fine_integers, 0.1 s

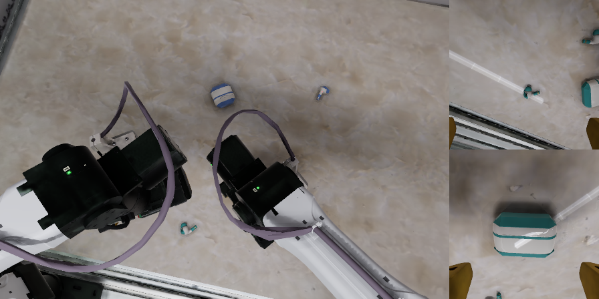R 225 -34 57, 1 5 -100, -64 -76 -4, 78. L 198 134 150, 10 -7 -99, 54 -84 11, 91. Camera 151 -7 779, 24 6 -97, 21 -98 -1
22535,-3438,5709,-29042,10592,102,7810,19765,13406,15035,29253,8615,1131,9107

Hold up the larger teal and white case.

23209,-3848,5509,-29426,10703,-617,7904,19763,13425,15032,29265,8621,1128,9142
